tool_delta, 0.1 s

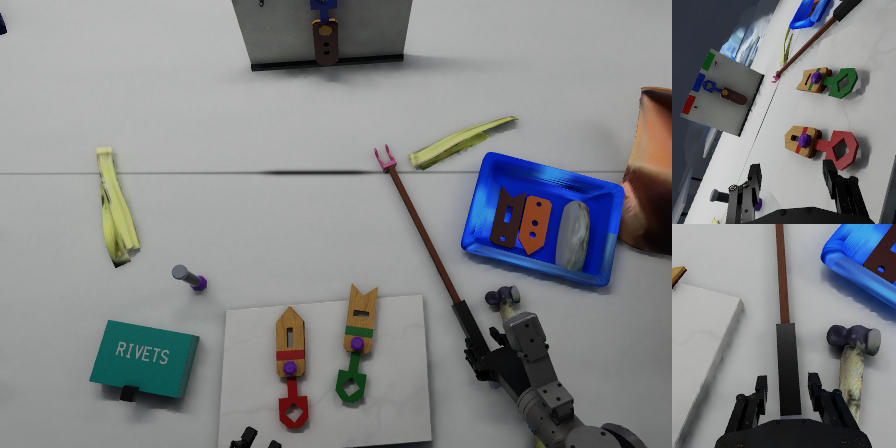R 228 807 52, -25 74 63, 93 0 38, 39. L -127 759 -100, 44 17 88, 43 82 -38, 59. Camera 864, -2 95 30, 100 2 0

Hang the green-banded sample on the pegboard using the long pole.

R500500500500500500501 L536524521504479457501
